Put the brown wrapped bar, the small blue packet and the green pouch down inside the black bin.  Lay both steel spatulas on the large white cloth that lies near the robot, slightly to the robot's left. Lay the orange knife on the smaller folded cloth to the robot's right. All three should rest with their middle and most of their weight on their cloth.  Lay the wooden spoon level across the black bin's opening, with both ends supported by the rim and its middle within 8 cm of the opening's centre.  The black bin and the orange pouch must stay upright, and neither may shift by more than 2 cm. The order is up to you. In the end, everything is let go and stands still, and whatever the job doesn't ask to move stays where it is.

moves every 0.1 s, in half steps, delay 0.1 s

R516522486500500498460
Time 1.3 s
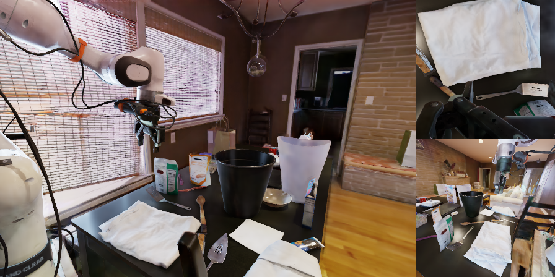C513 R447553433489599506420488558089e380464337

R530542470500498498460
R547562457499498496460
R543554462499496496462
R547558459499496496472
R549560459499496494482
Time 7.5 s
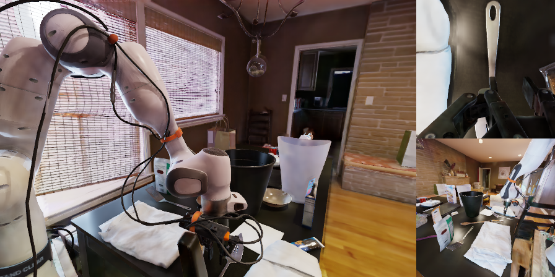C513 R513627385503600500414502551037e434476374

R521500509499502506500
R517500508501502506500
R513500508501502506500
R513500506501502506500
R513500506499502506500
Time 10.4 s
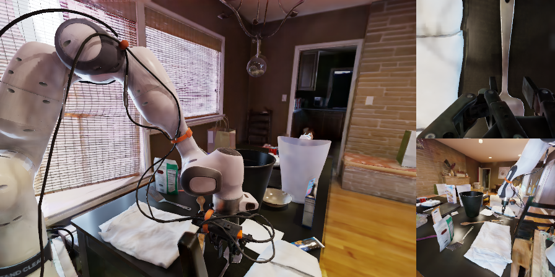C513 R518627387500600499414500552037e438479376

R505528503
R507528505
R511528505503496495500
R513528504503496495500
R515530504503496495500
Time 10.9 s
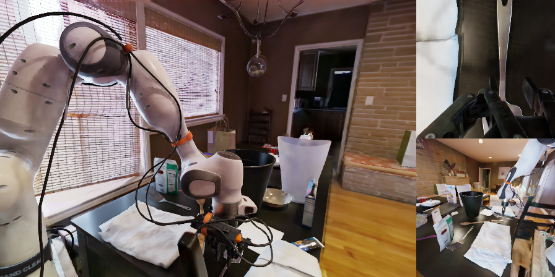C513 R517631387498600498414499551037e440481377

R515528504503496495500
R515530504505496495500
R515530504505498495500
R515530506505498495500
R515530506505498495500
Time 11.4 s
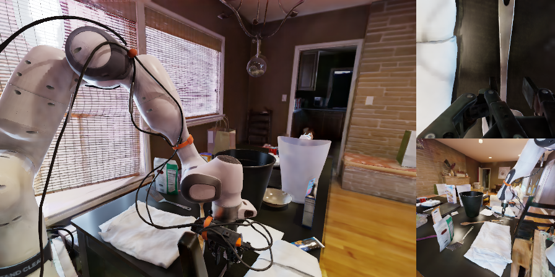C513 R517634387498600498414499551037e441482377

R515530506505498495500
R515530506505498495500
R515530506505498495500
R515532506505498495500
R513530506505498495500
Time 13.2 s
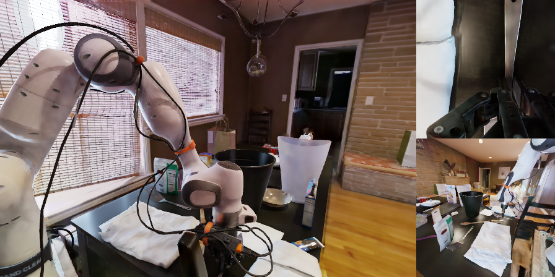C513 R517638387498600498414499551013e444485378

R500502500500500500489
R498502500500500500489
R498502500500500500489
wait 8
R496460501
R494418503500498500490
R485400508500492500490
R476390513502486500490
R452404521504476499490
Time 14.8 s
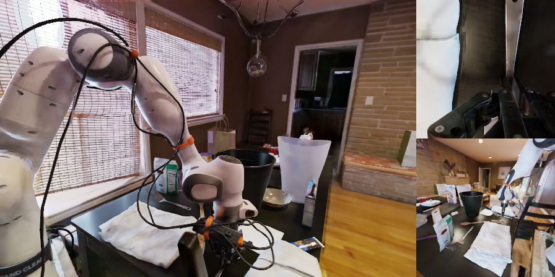C513 R518632387498600496413500549012e440482378

R435422523504466499490
R419444527504456501490
R412458532504448501490
R408466537504444501490
R410470539506442499490
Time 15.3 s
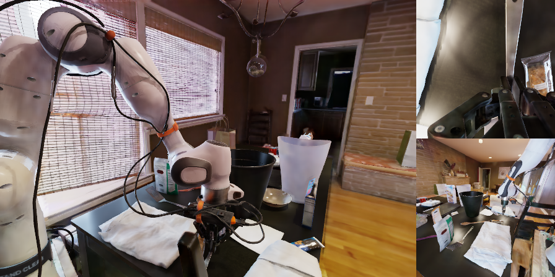C513 R506623392497600496404498529012e430474374

R414470538508442497490
R418470537507442495490
R420470537507440493490
R421472539507440493490
R421472539507440493490
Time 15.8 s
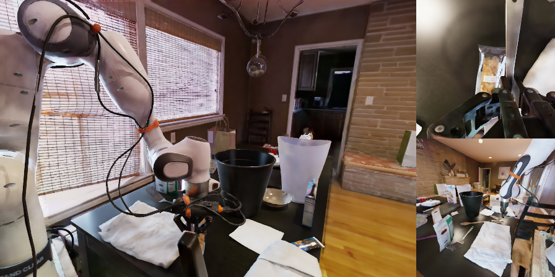C513 R490622400495600496400495496012e422469371

R423472539507440493490
R425472539509442493490
R425472539509442495490
R425472539509440495490
R427472540507440493490
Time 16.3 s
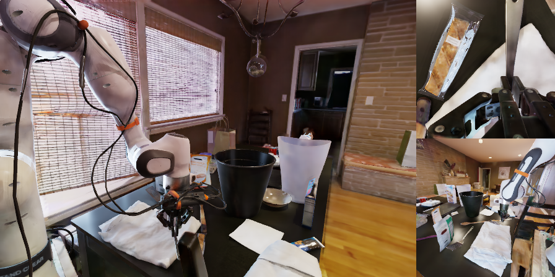C513 R474621407496600496408495462012e414466369

R427472540509440493490
R427472540509440493490
R427472540509442493490
R427474540509442493490
R433482540507444493490
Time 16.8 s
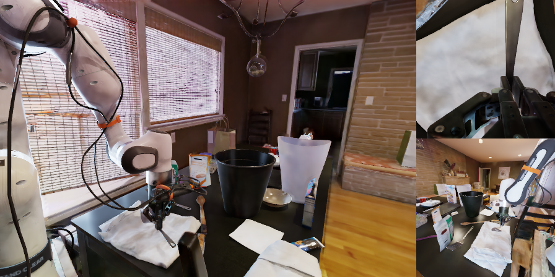C513 R458619414497600497426495432012e408464367

R436490537507446493490
R452506531507454495490
R465520527507462495490
R484516518507474495490
R498524514507484495490
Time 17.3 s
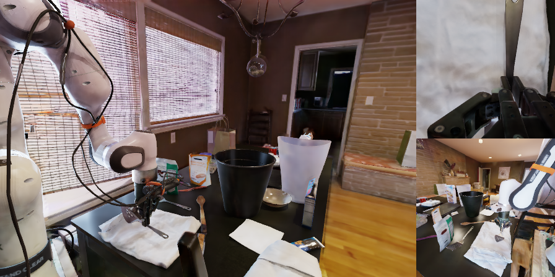C513 R445621419498600497449497414012e404464368

R506530513505490495490
R508532513506492497490
R508532513506492497490
R510526515506492497490
R510522517506494497490
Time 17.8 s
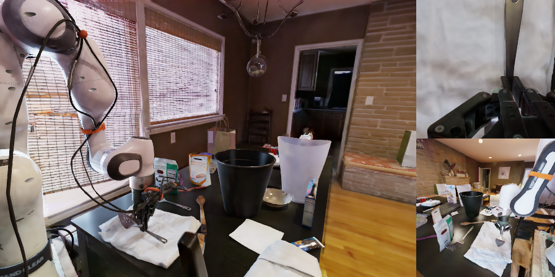C513 R444627419498600498451497413012e408465372

R513518518506494497490
R513516518506494497490
R513516520506494497490
R515512520506496497490
R515506520506496497490
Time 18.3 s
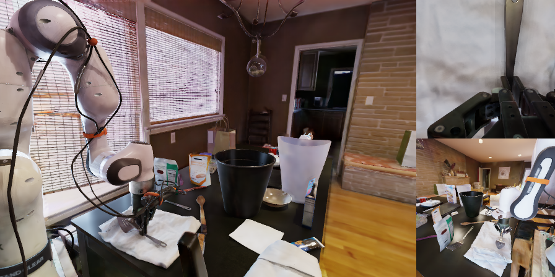C513 R443631419498600498452497412012e411467376

R517502520505496495522
R517498520505496495522
R515496518505496495522
R516496516506496497511
R514496512
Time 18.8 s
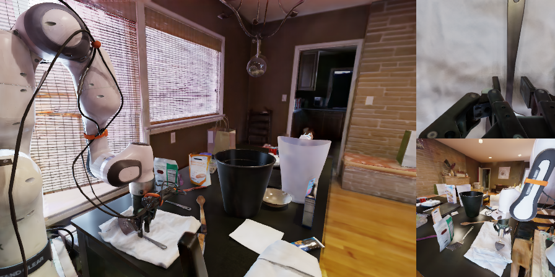C513 R444631420499600499453499412034e412468377

R511498507
R506500501
hold
hold
hold
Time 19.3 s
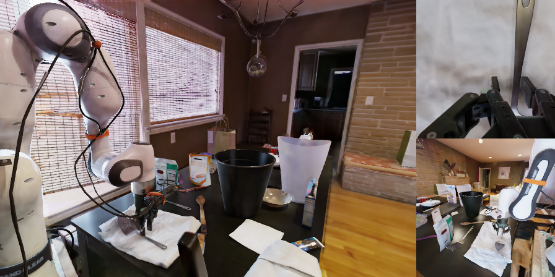C513 R446631421500600500454500411033e412468377

hold
hold
hold
hold
hold
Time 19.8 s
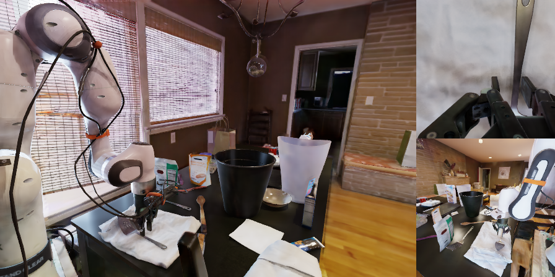C513 R445631421500600500454500411033e411467377

hold
R501462504
R501426508
R502414518
R504410526501500504500
R503428540501502506500
R505450554503500510500
R506476572504500512500
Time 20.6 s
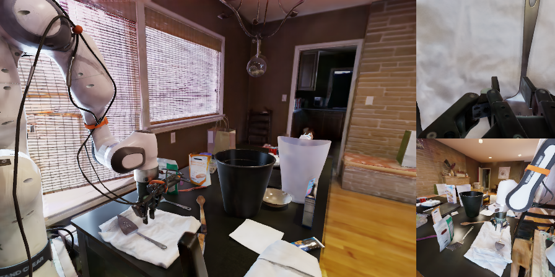C513 R448619428499600503453502412033e406465371

R506494586502500516500
R507510594502498518500
R504516574500498514500
R506522576500498514500
R507522580500498516500
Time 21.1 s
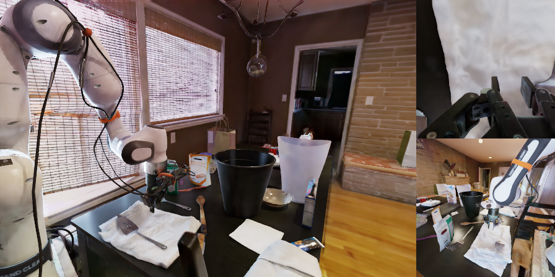C513 R450618441493600507453503412033e408466375

R509520594500500518500
R506516576500500514500
R509516580500498514500
R509518582502498516500
R511518591502498518500
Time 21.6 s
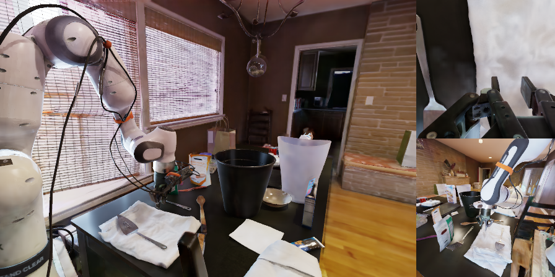C513 R453621456487599510453503412033e415472385

R510514573502500516500
R511516577502500516500
R511518581502498516500
R512516587502498516500
R508514574500498514500
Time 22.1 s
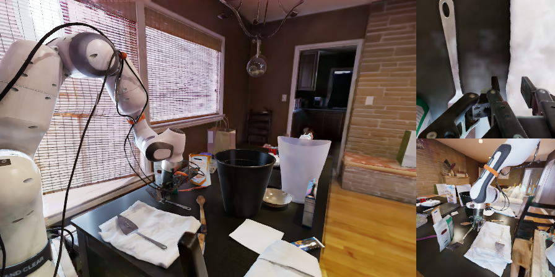C513 R455623469481597513452503412033e421477392

R507514568500498514500
R506512558500498514500
R505510552500500512500
R504508544500500512500
R501506536499498510500
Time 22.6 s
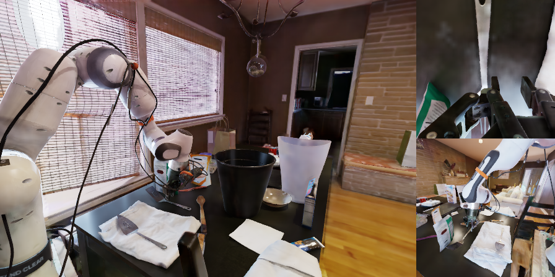C513 R458625481475596516452502412033e426483398

R498504531499498510500
R498502527499498508500
R497502523499498508500
R497502521499498508500
R495502521499498508500
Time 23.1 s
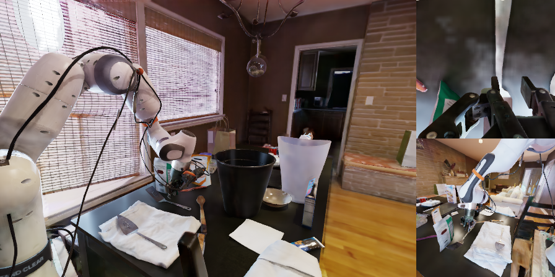C513 R459626486473595517452502412033e429486400

R494500515497498508500
R493500509497498506500
R492498503497498506500
R492498501497498505500
R492496499497498505500
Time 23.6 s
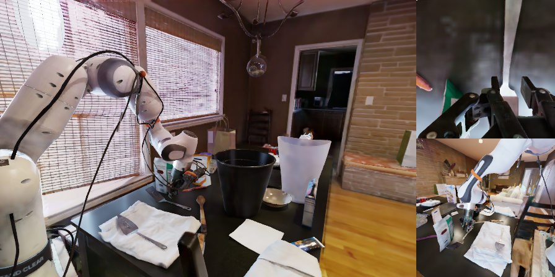C513 R459627488472594518452502412033e430488401

R492496499497498505500
R494496499
R496498499
hold
hold
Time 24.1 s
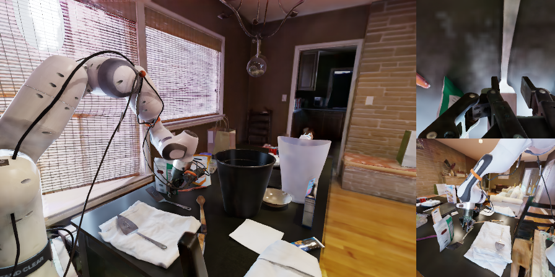C513 R458626488470594516453500412033e430488401

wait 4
R500506500
R498512502
R496514503
R497518505
R495518507500498498500
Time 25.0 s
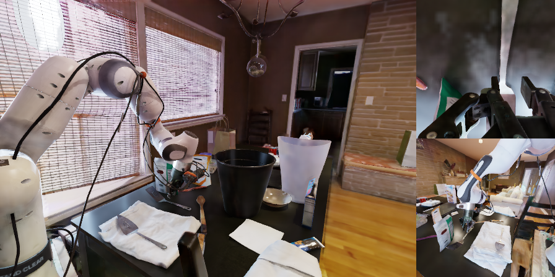C513 R457628487469594516453499412033e430489402

R495516509
R495518509
R495520509
R497518508
R499520510
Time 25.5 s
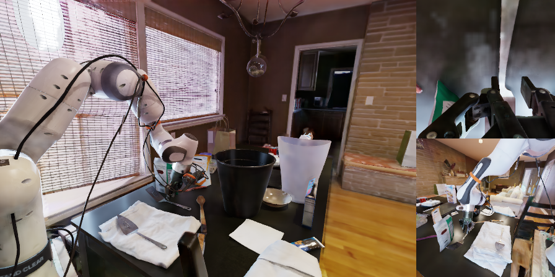C513 R456630488468594515453498412033e431490403

R499520510
R500518512
R500520512
R498522512503500495500
R500520512503500495500
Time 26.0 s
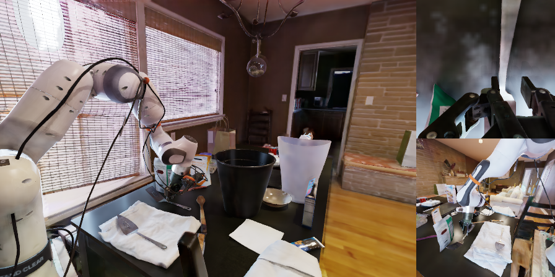C513 R455633488468594514454497411033e431492404

R500520512503500495500
R500522512503500495500
R500520512503500494500
R500520512503500494500
R501522510503500494500
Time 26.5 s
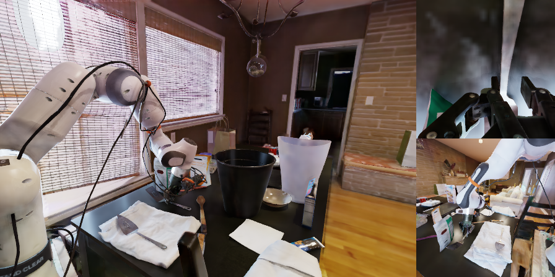C513 R454636488468594514453497412033e432494405

R501520510503500495500
R503520510503500495500
R503524510503500495500
R503526510503500495500
R500500500500500500500
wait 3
R500500500500500500467
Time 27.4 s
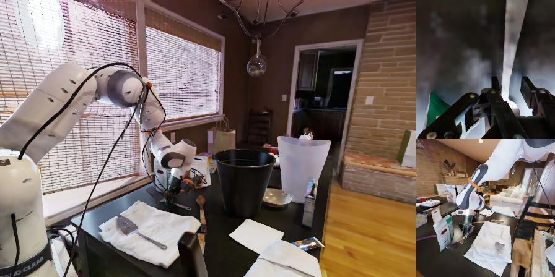C513 R454637489468594514454497412033e432494406

R500500500500500500467
R500500498500500500471
R498502498500500500481
R498502498500500500490
R498502498500500500490
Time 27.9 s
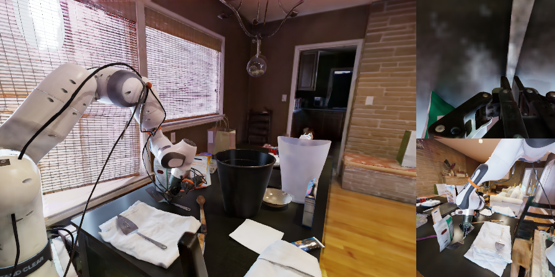C513 R454637489468594514453498412011e432494406

R498502498500500500490
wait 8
R499454496
R499406496
R500376488
R501354478
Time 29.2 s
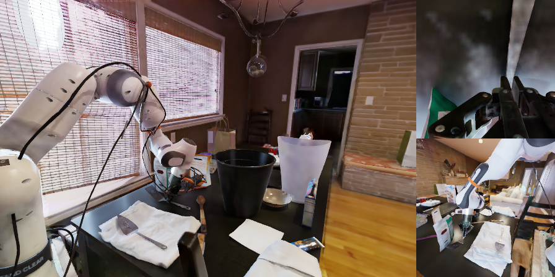C513 R454634489468594514454498411011e432493405

R501368447
R497394420
R496428424
R492450414
R491462408502498498490
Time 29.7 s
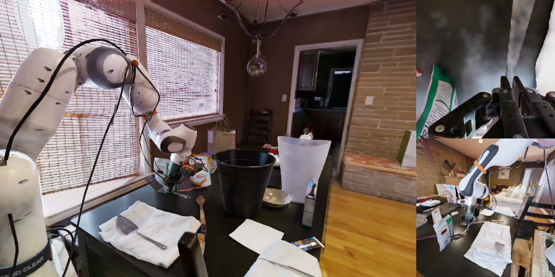C513 R455618482468594514453497412011e426482395

R492466400
R495466420506498497490
R497468422508500497490
R499472421510500497490
R498476411510500497490
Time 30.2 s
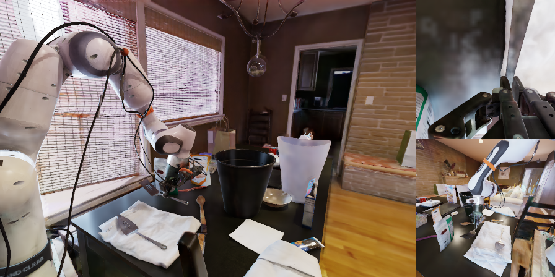C513 R454617466468594511454495412011e423476388

R500478429510500497490
R502484429509502495490
R502488429509502495490
R503504435509502495490
R504516443510500497490
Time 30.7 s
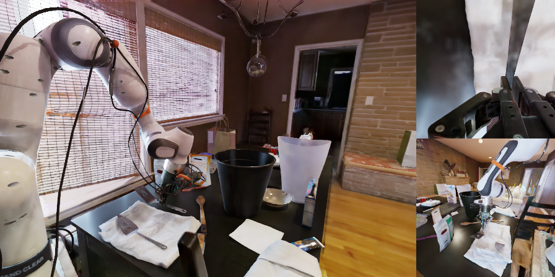C513 R453618450468594511454495411011e420472382

R506510467510500497490
R508514485510500497490
R510518499509502495490
R511524507510502497490
R511526509508502497490
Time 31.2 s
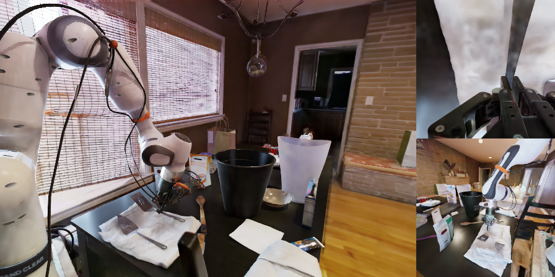C513 R453623444469594512454496411011e421472381

R512524511508500497490
R512518513508500497490
R512514514508502497490
R512512514508502497490
R512512514508502497490
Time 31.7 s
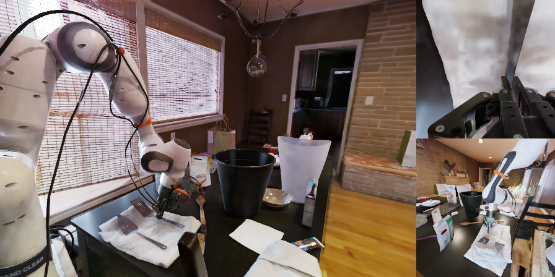C513 R452629443469594512454496411011e424474383

R514508516508500497490
R514504516508500499490
R515498518508502499490
R515494518508502497522
R517492520508502497522
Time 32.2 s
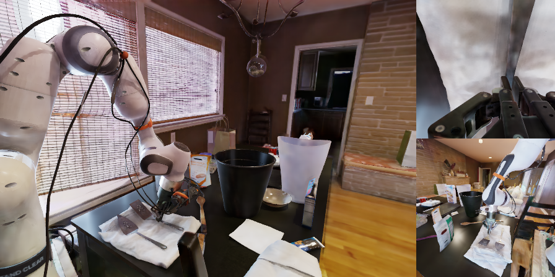C513 R452631442469594512454496411011e425475384

R517490520508502497522
R517490518508502497512
R514492516508500499500
R509494509
R505498503
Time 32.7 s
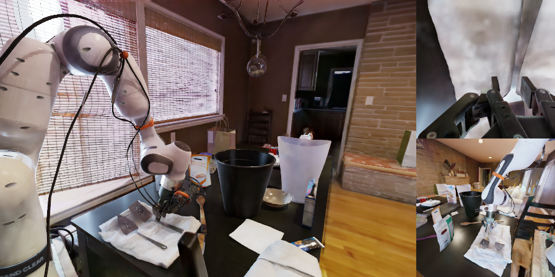C513 R454630445470594515454500411033e425475384

hold
hold
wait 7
R501464496498502500500
R503430495496504499500
R513416488490512499500
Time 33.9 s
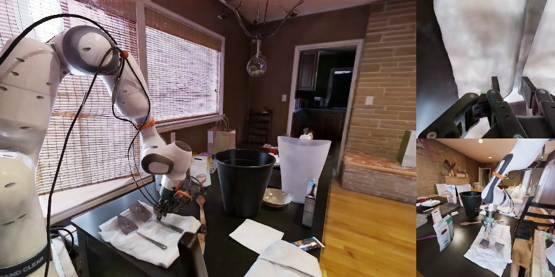C513 R455629445470594516454500411033e425475384

R519412479484518498500
R530430468473526498521
R537450459467532496521
R542474456463536495518
R547490457463540495508
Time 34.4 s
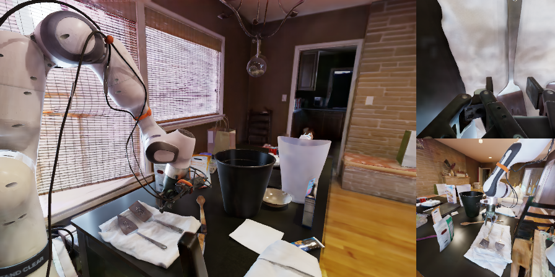C513 R460619442473596511443493418050e420471379

R549500457463542493500
R553506458463542493500
R555510460462544491500
R557514462462544489500
R559514462462544487500
